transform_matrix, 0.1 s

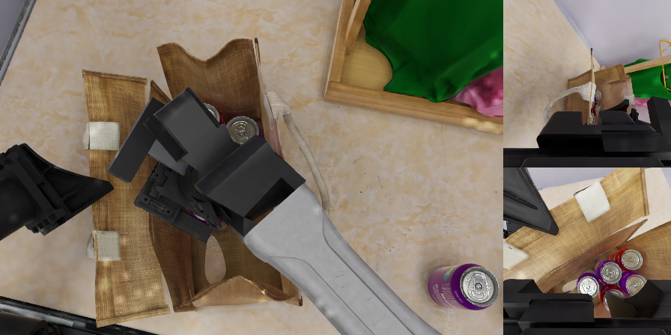R 262 88 161, 11 45 -88, 97 -23 0, 69. L 233 214 208, 75 -38 -54, 24 -60 76, 2. Camera 147 -3 762, 27 6 -96, 22 -98 0
right matrix: 0.206 0.973 0.107 0.262 0.860 -0.232 0.454 0.088 0.467 -0.001 -0.884 0.161; gripper: 0.069
left matrix: 0.614 0.236 0.753 0.233 0.700 -0.604 -0.381 0.214 0.366 0.761 -0.536 0.208; gripper: 0.002

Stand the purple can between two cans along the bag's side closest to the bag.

right matrix: 0.213 0.973 0.092 0.261 0.870 -0.232 0.434 0.087 0.444 -0.012 -0.896 0.152; gripper: 0.068
left gripper: 0.000
